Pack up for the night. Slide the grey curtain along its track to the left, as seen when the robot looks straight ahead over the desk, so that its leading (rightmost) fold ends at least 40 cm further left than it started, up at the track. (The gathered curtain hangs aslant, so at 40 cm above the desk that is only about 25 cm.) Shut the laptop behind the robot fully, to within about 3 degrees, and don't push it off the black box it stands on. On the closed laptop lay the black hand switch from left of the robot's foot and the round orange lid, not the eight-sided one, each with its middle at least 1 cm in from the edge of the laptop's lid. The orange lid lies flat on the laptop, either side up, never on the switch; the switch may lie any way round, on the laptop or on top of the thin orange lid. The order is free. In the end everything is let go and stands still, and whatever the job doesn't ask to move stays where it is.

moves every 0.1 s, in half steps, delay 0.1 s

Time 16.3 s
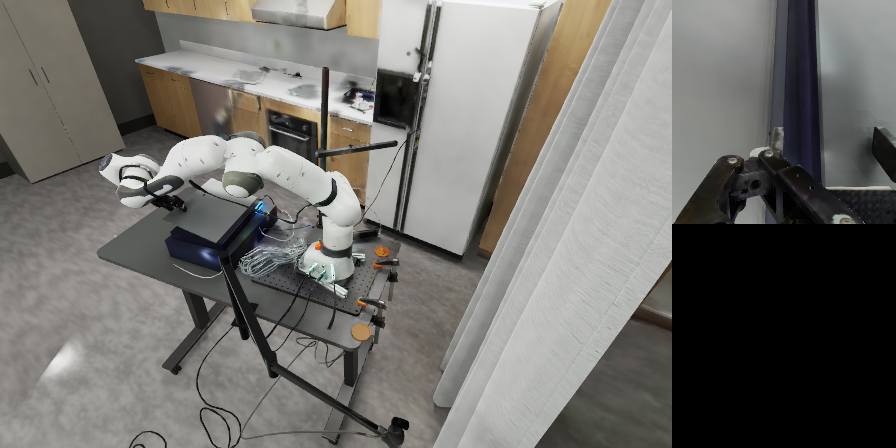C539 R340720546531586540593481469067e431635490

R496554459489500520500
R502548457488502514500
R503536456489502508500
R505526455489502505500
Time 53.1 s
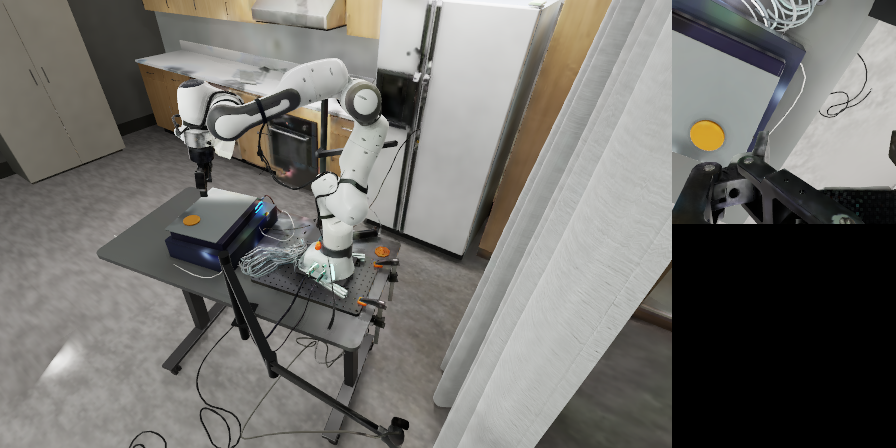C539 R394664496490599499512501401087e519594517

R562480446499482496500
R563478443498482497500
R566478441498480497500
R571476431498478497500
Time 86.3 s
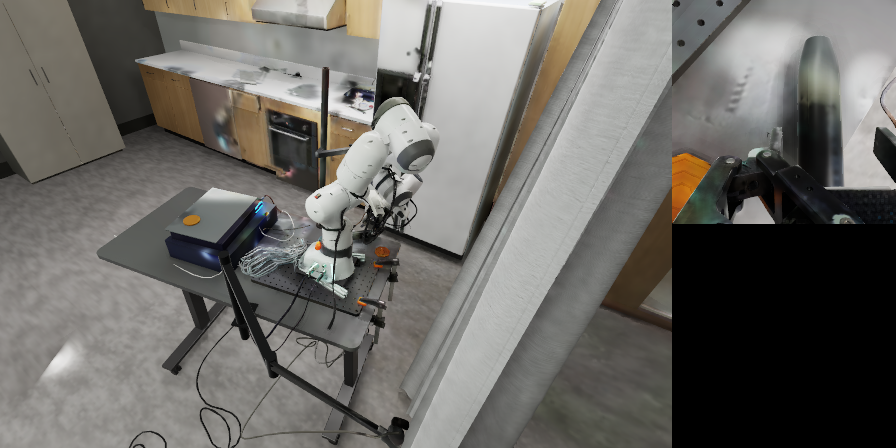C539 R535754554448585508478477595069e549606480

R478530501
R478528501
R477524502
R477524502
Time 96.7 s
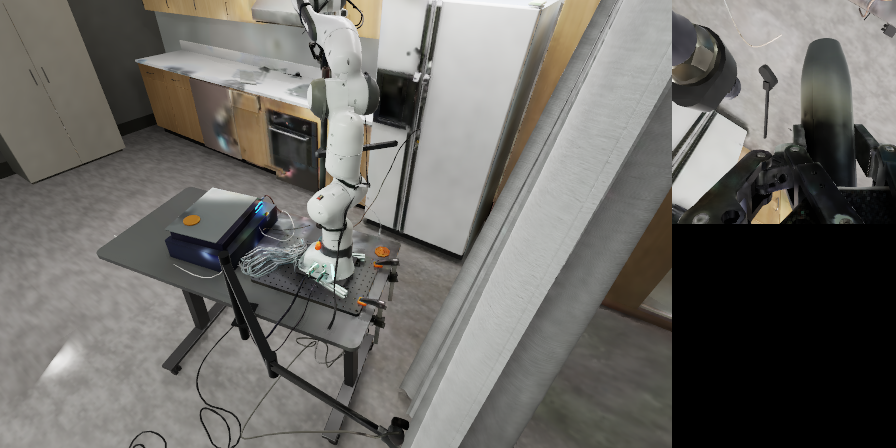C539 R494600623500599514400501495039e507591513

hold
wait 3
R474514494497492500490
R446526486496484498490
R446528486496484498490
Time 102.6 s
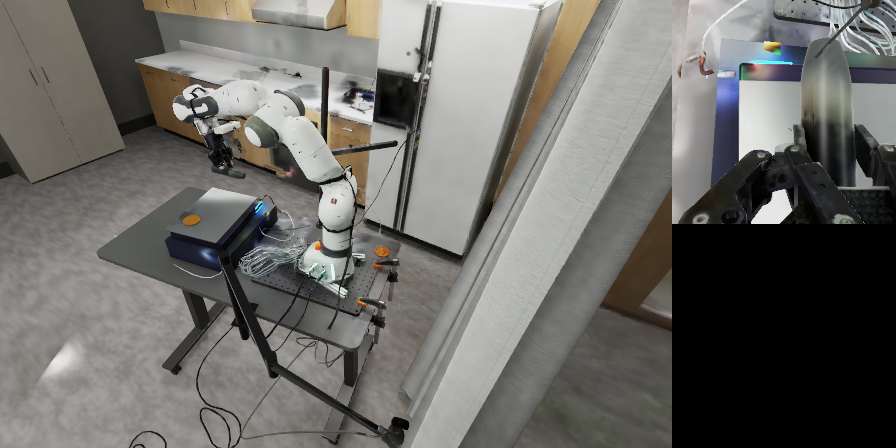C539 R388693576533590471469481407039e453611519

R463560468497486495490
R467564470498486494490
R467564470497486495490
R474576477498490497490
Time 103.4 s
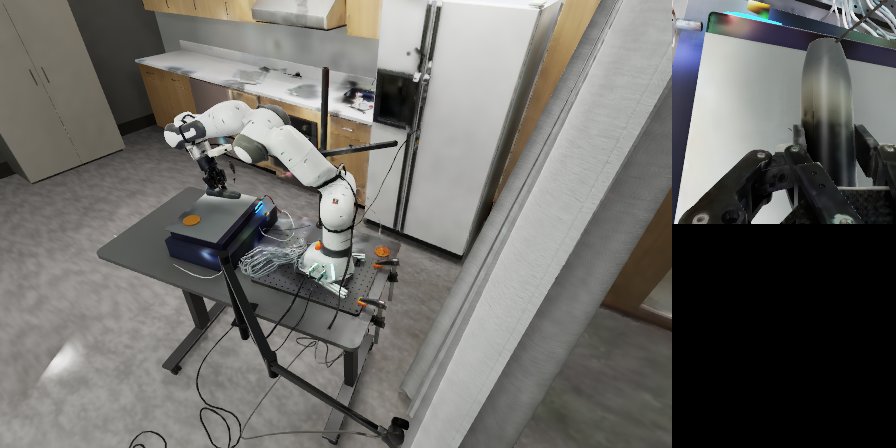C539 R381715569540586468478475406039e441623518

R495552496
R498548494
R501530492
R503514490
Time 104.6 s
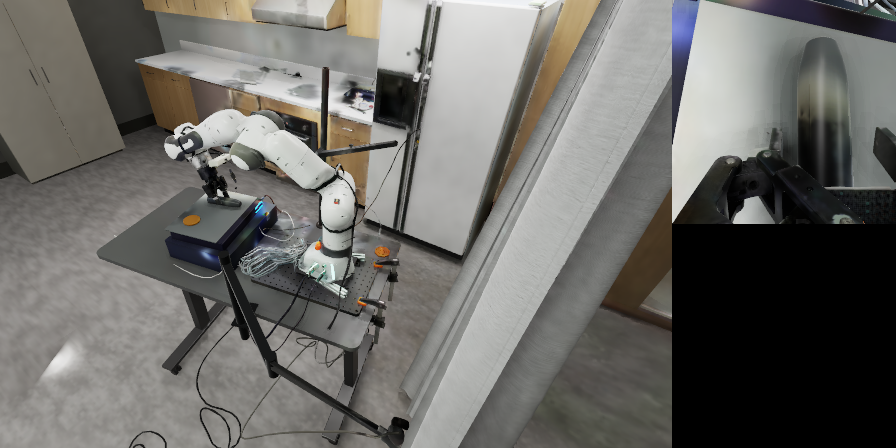C539 R380725568540587470479477405069e438627516

R503496500
R501498502
hold
hold
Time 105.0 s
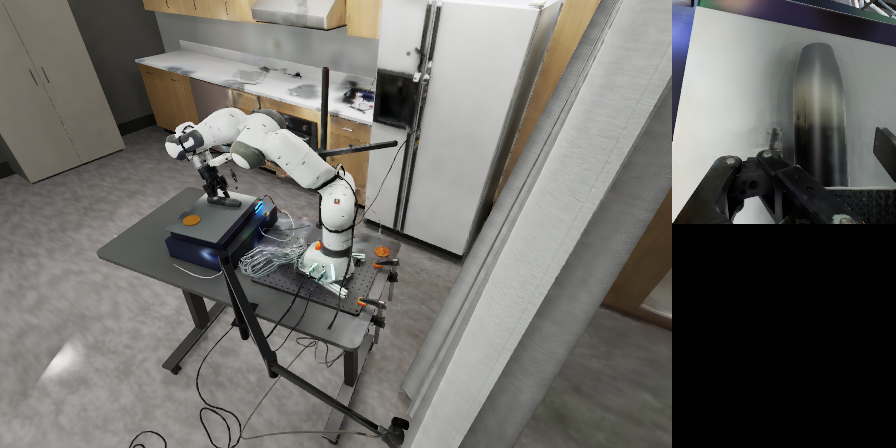C539 R380724568539587470478477405069e439625515

hold
R490472510
R478442518
R485398513507500507506
R497362507511502512506
R527342486517502520513
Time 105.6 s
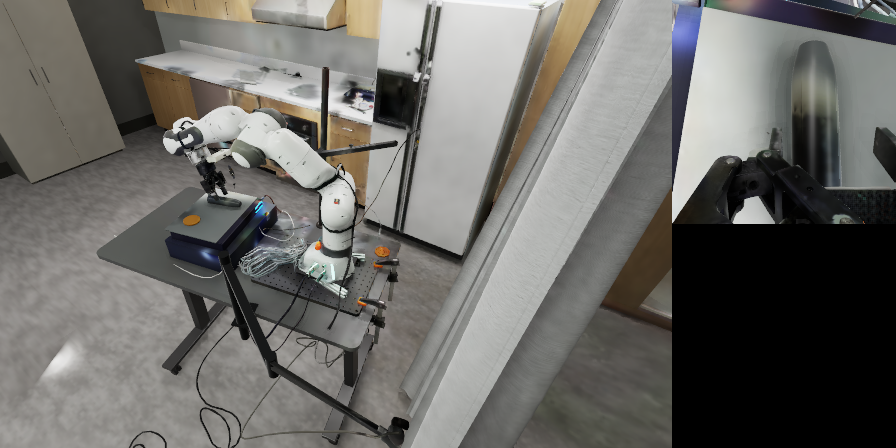C539 R378717570537589472479479405072e441623515

R551338464518504526508
R565360450518504526512
R569384442514504527505
R554432452507502517500
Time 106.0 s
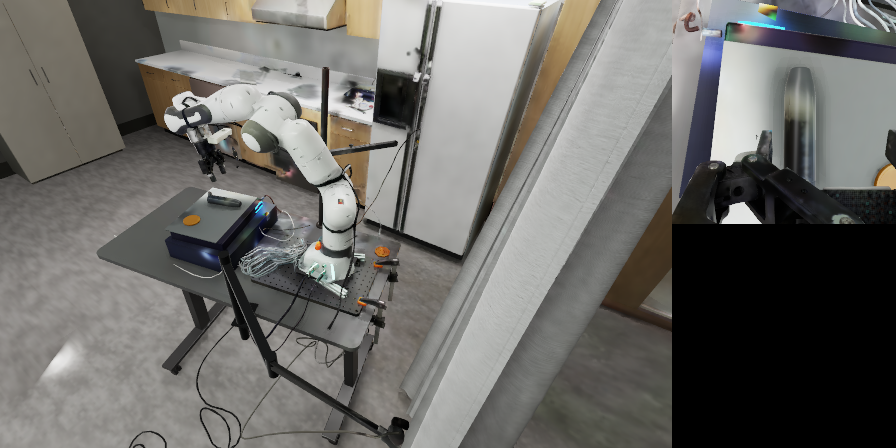C539 R382694569527595483479488403085e455608509

R537470466501502512500
R522498482
R512510496
R505510504
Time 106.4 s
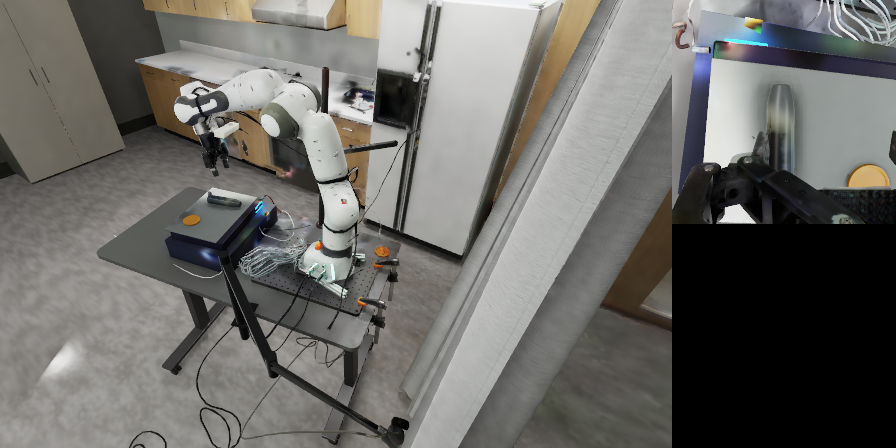C539 R387687563520597483479487403087e469598506

R501506504
R499500506
R499498506
R499496506
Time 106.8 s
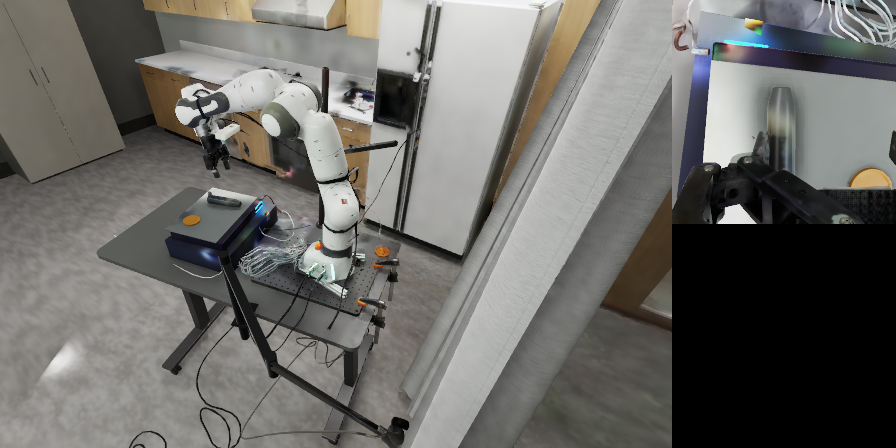C539 R387688563520597484479488403087e469598506

R498498504
hold
hold
hold
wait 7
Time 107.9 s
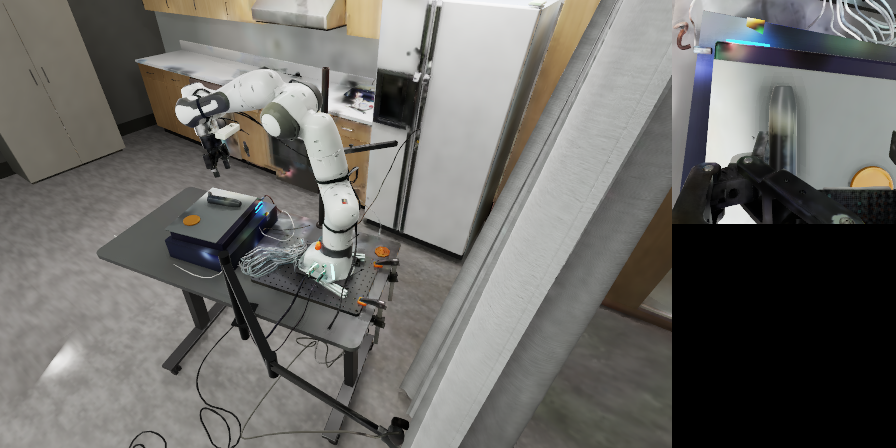C539 R387687564520597484479488403087e469598506

hold
hold
hold
hold
hold
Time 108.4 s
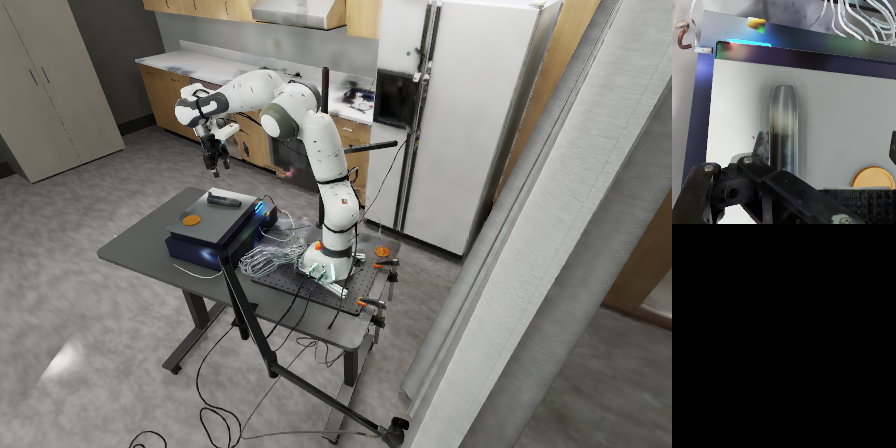C539 R387688564520597484479489403087e469598506

hold
hold
hold
hold
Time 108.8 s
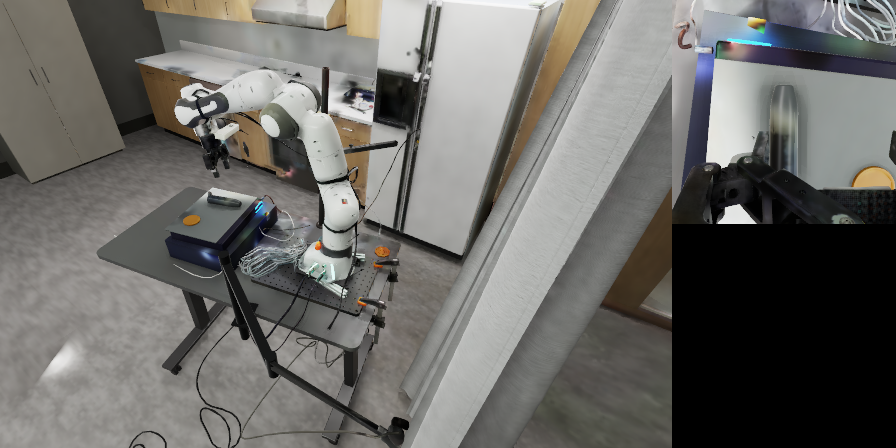C539 R387688564520597484479489403087e469598506

done
